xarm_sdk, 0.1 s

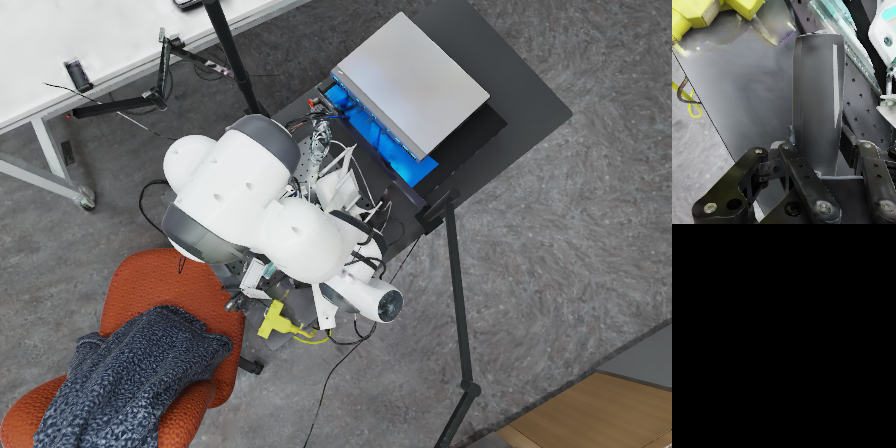R 62 -223 82, -19 44 -88, 45 83 33, 45. Camera 38 -298 1249, 12 15 -98, 78 -62 0
arm.set_servo_cartesian([62.5, -222.8, 81.6, 159.7, -20.6, 159.1])
arm.set_gripper_position(429)

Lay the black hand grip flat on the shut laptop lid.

arm.set_servo_cartesian([75.7, -214.0, 183.7, 159.9, -19.6, 160.0])
arm.set_gripper_position(47)
